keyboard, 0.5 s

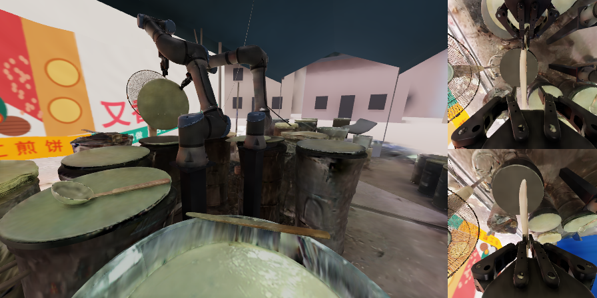R -338 -150 1417, -54 75 -37, 56 0 -83, 10. L -434 -239 1352, 0 100 -1, 56 -1 -83, 52. Camera 288, 0 23 97, 100 0 0

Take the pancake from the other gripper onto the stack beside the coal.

R> x10 L> d4 r20 s16
